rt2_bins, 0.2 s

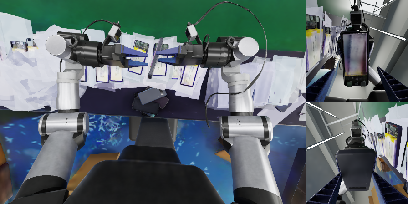R 360 -10 208, 0 100 0, -27 0 -96, 64. L 345 36 214, 1 -100 0, 26 0 97, 93. Camera 311 2 716, -23 -1 -97, 6 -100 -1

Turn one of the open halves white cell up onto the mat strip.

0 128 128 128 128 128 128 127 127 115 126 128 128 128 28
